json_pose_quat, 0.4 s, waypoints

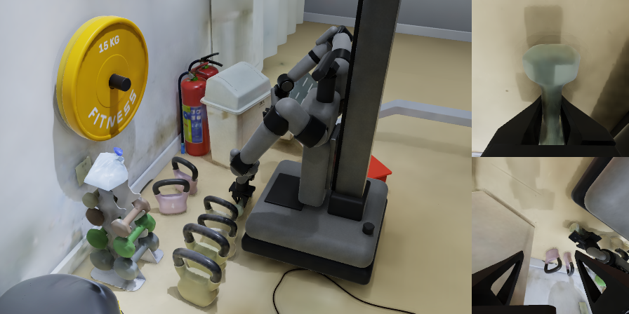R 268 -282 272, 23 13 -96, -49 87 0, 89. L 303 -44 26, 1 2 -100, -100 -1 -1, 26. Camera -276 1480 1393, 31 -77 -56, -93 -37 0
{"right": {"position": [0.268, -0.282, 0.272], "rotation": [0.130, -0.252, 0.958, 0.035], "gripper": 0.089}, "left": {"position": [0.303, -0.044, 0.026], "rotation": [0.011, -0.712, 0.702, 0.002], "gripper": 0.026}}

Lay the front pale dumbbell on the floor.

{"right": {"gripper": 0.090}, "left": {"position": [0.298, -0.051, 0.027], "rotation": [0.004, -0.705, 0.709, -0.001], "gripper": 0.058}}
